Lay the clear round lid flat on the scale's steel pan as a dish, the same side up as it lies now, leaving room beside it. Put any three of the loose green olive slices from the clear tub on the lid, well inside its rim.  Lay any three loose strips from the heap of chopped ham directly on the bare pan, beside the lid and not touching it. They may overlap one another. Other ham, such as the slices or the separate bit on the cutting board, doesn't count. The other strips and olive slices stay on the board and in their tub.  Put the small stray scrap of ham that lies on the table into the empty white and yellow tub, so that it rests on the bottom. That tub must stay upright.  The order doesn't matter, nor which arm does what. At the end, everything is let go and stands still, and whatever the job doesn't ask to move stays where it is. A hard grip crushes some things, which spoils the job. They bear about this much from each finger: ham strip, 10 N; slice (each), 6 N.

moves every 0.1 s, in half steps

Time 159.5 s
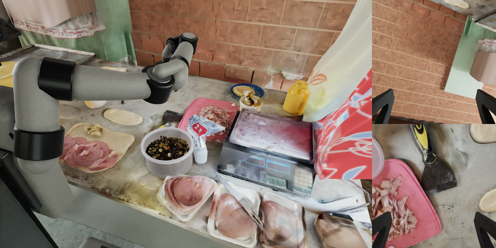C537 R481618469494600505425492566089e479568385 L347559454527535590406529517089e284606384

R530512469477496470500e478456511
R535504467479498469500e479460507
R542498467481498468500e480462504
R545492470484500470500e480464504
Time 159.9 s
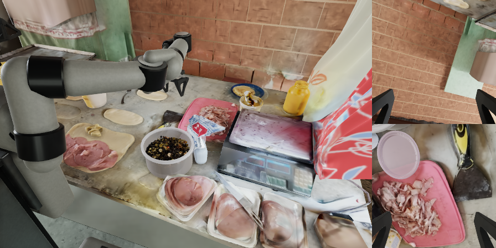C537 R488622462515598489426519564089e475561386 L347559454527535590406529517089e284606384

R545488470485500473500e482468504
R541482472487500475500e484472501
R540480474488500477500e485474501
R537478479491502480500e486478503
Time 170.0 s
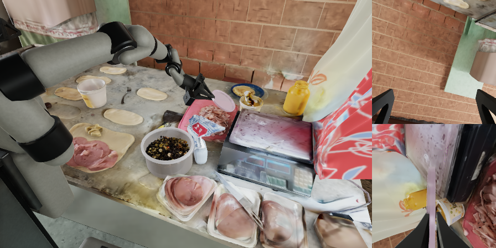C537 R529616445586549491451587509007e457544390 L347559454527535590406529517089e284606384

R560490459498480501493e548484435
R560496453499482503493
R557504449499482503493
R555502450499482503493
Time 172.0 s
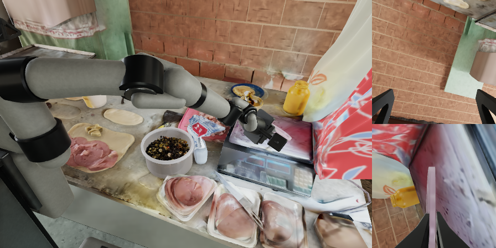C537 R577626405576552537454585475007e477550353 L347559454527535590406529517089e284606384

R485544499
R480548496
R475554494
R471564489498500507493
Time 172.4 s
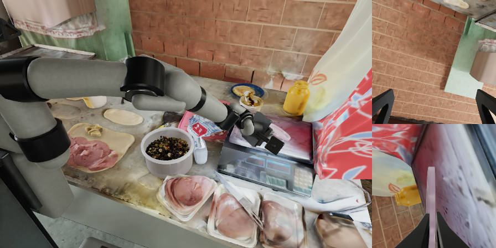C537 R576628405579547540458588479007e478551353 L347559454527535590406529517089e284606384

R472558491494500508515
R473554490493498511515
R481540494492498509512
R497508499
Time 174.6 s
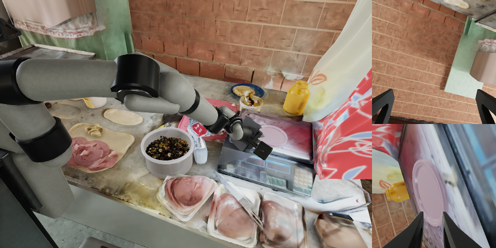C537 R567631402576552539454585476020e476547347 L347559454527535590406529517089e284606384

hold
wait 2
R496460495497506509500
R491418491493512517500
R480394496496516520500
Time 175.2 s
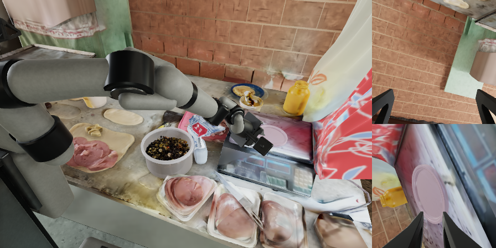C537 R565624399573561531445579474020e473544344 L347559454527535590406529517089e284606384

R465404503499516522500
R444446504501520523500
R434470505505524522500
R426492506506524523500
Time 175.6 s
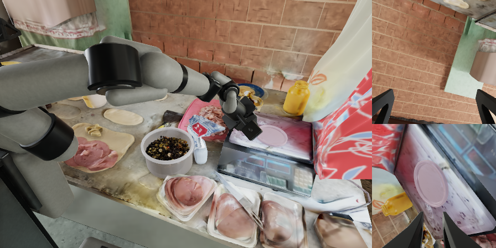C537 R554615398567572520430569484020e469538339 L347559454527535590406529517089e284606384

R429492507507522521500
R430494504506522519500
R429496503506522519500
R429494503506522519500e503504476
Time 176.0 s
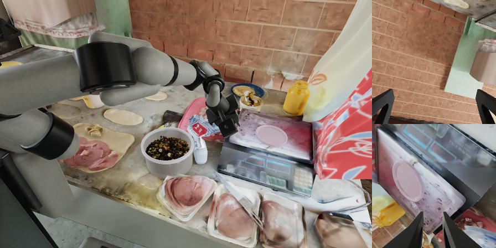C537 R539614398557581512419558499020e467537336 L347559454527535590406529517089e284606384

R431494502506524519500e504508475
R431502496504524520500
R430514487501524523500
R431506496503524522500
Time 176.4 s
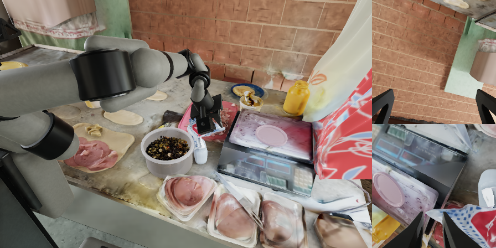C537 R525615397546589505412545515020e467537333 L347559454527535590406529517089e284606384

R432496504506524519500
R429496503504522518500
R430496500504522520500
R431494502506522519500
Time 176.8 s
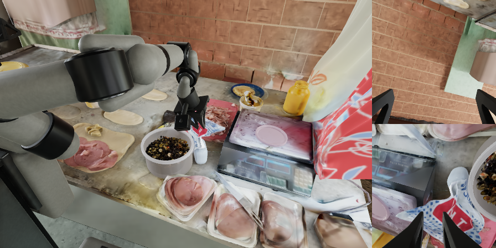C537 R510615397533594501410531532020e466537331 L347559454527535590406529517089e284606384

R432494504506522517500
R431500502504524520500
R432508497503524520500
R441520501504524520500
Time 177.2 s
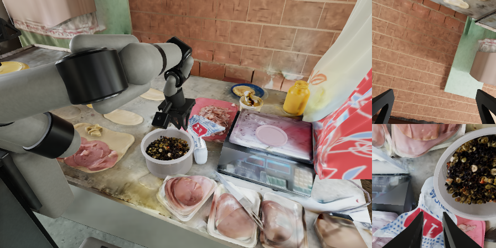C537 R496616396518598499414517548020e465536329 L347559454527535590406529517089e284606384

R451532504504522518500
R462552500502518518500
R472564499501516516500e521522499
R480572496501516515500e526526502
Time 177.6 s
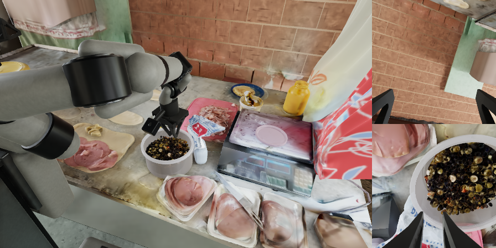C537 R488626397506600500419505558020e467538329 L347559454527535590406529517089e284606384

R484576491499516515500
R496546493499510509500
R495540497500506506500
R499540503
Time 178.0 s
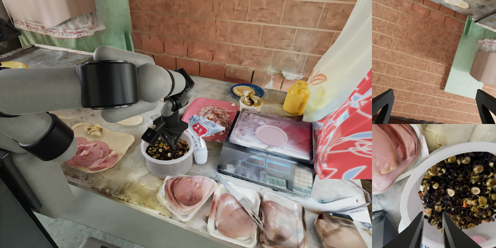C537 R487636396501600500423501564020e469541331 L347559454527535590406529517089e284606384

R496544499501504502500
R493530498
R496522501
R499522504
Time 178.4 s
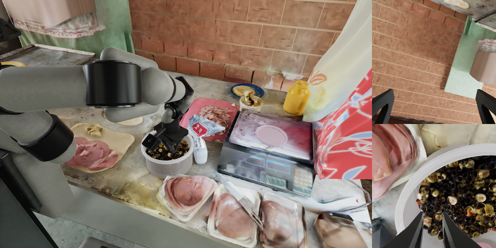C537 R487641396500600501424500565020e471542333 L347559454527535590406529517089e284606384

R498524501
R496520501e512512504
R496518501e511512503
R499518498
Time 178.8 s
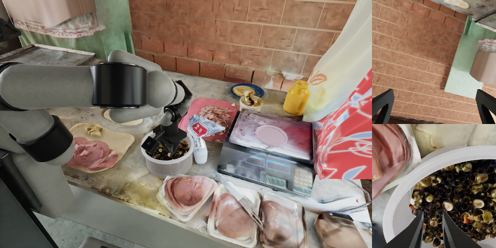C537 R486645397500600501423499564020e472543334 L347559454527535590406529517089e284606384

R503518495
R501516497
R501508502
R501504502
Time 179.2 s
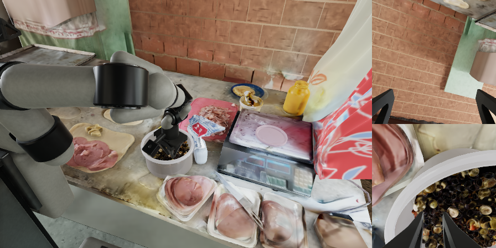C537 R486647396500600500424500565020e473544335 L347559454527535590406529517089e284606384

hold
hold
R503520503
R503538503
R502540499
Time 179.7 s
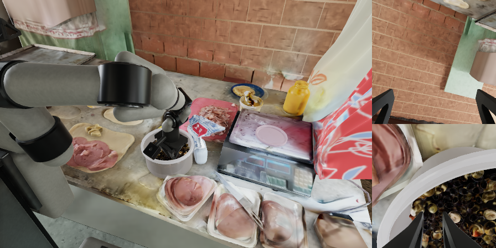C537 R486651396500600501424500565020e474545337 L347559454527535590406529517089e284606384

R502530499
R503516503
R503510503
R503504501500500500489
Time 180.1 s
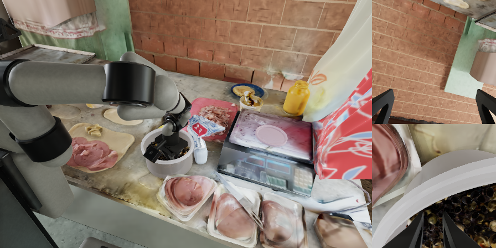C537 R486654397500600500424500565018e475545339 L347559454527535590406529517089e284606384

R503502501500500500489
R503502501500500500493
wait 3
R503484501
R502470499
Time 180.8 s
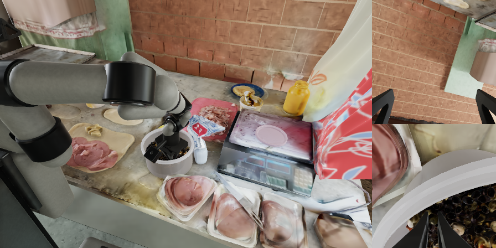C537 R486654397499600500423500564010e474545338 L347559454527535590406529517089e284606384

R503430501
R502398499
R503422508
R502470506
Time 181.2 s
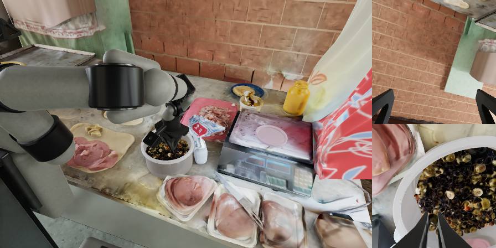C537 R487639398500600501424499565010e471542332 L347559454527535590406529517089e284606384

R496500495
R496502495
hold
hold
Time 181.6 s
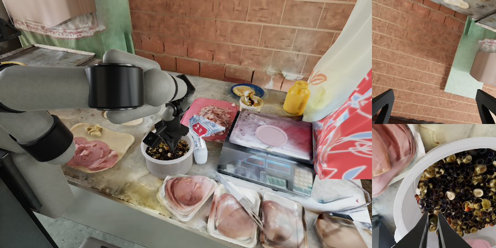C537 R487639397500600501424499565010e471542332 L347559454527535590406529517089e284606384

R504460501501504496500
R513418502504510492500
R528390508509514491500
R539384515511514488500
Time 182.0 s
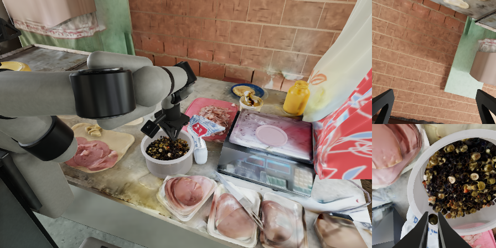C537 R490625397505600502428502570010e468541326 L347559454527535590406529517089e284606384

R554414511509518484500
R564442515509522484500
R570472513509522484500
R572486514509522484500
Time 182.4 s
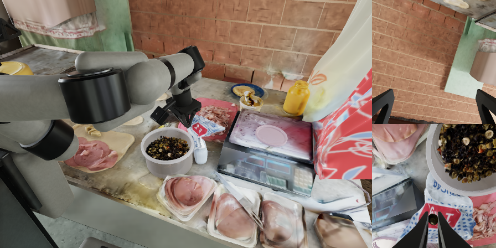C537 R502615399516599506439505579010e467540324 L347559454527535590406529517089e284606384

R570494515508520485500
R573496516508518487500
R571498518508516487500
R571500518508518487500
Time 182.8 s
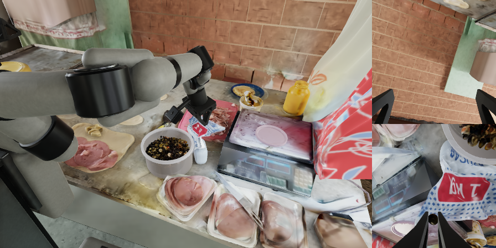C537 R517615402527596508450507587010e468540327 L347559454527535590406529517089e284606384

R571500516508518487500
R571500516508518487500
R571500516508518485500
R569500517508518485500
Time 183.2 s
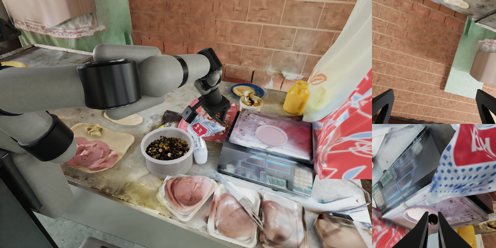C537 R531615405538592508463507593010e470540332 L347559454527535590406529517089e284606384

R570500519508518487500
R571500518508518487500
R571500516508518487500
R569502517508516487500
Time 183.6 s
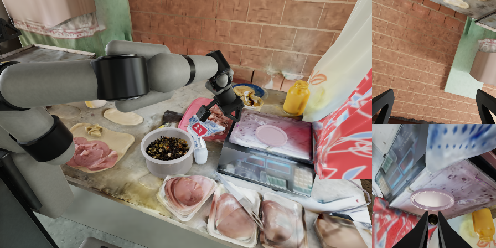C537 R545615408547588508476504597010e473541339 L347559454527535590406529517089e284606384

R571500516508516487500
R571502516506516487500
R570502519505510490500
R570504519503504495500
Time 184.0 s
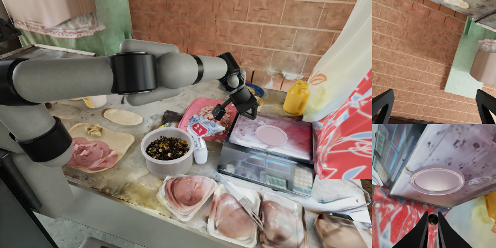C537 R560614411555583507486501599010e476544348 L347559454527535590406529517089e284606384

R569506517501502497500
R566510516499504498500
R558524516
R554536518500500500500
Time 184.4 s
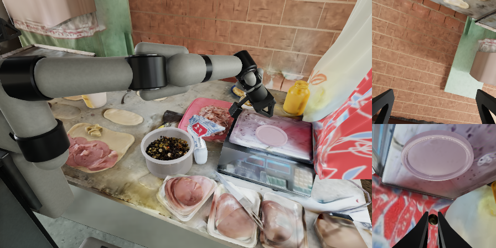C537 R574615413558581506488500599010e479551363 L347559454527535590406529517089e284606384

R542560511
R529574505
R518582504e509556547
R514580504
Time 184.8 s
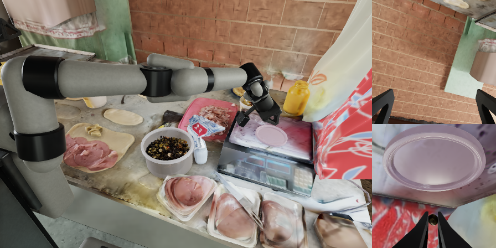C537 R581626415558581507488500599010e480561375 L347559454527535590406529517089e284606384

R507570496
R502560493
R499530498500500500515
R501508504502500499515
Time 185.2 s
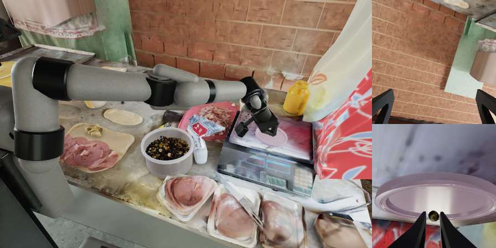C537 R581637414557582505488502599019e482566376 L347559454527535590406529517089e284606384

R502494506504500499510
R501494502
hold
R501494504
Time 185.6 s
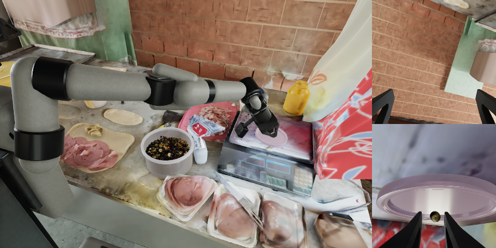C537 R581636414557582506488502599024e482566376 L347559454527535590406529517089e284606384

R501496504
R499484503
R496470501
R494442502
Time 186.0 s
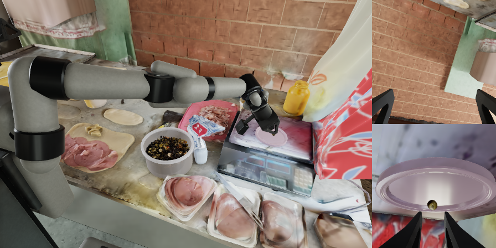C537 R581632415558581507488501599024e481564376 L347559454527535590406529517089e284606384

R492426501
R494448502
R498478501
R497506497
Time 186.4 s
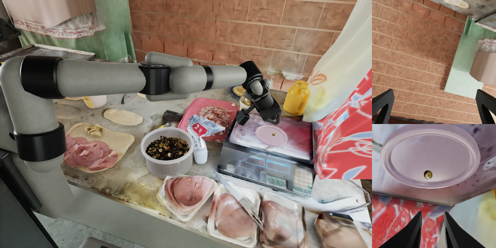C537 R580623416558581509487498599024e479559376 L347559454527535590406529517089e284606384

R496506495
R499504496
R501504496
R499504496
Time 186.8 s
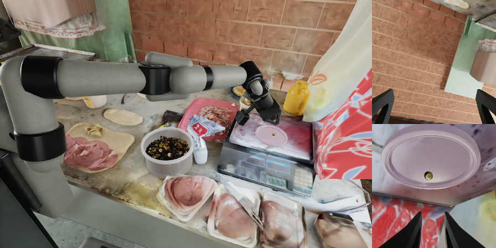C537 R580624415558581508488499599024e479560376 L347559454527535590406529517089e284606384

R499504496
hold
hold
hold
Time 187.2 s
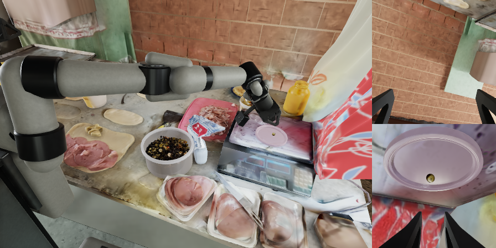C537 R580624415558581508488500599024e479559375 L347559454527535590406529517089e284606384

hold
R484480503
R478470499
R467434509
R451436512506498500500
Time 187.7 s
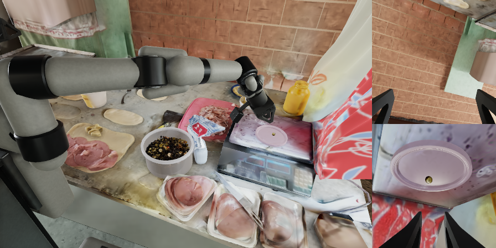C537 R573620416556583507486502599024e477553370 L347559454527535590406529517089e284606384

R442454496503498501500
R441474488
R434486492501496502500
R432490497
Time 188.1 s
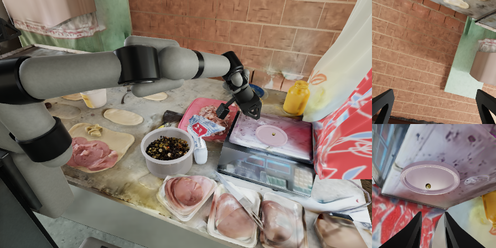C537 R560616414555583507484503599024e475544355 L347559454527535590406529517089e284606384

R434488497503496501500
R431490496499490504500
R431490496496482508500
R431490496495478510500
